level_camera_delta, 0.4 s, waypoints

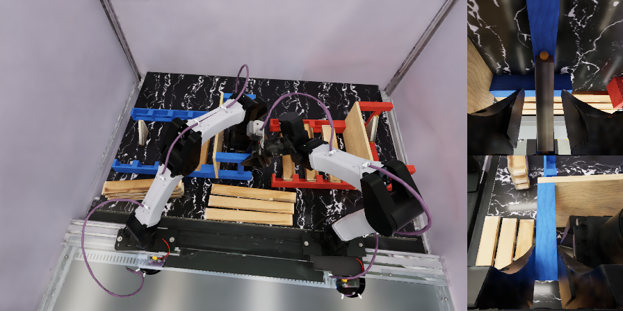R 26 754 431, -93 35 5, 6 3 100, 24. L 15 846 473, -1 99 -12, 100 0 -8, 45. Camera 899, -1 86 51, 100 1 0

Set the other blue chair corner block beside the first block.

R500500500500500500476 L499500497499500501501
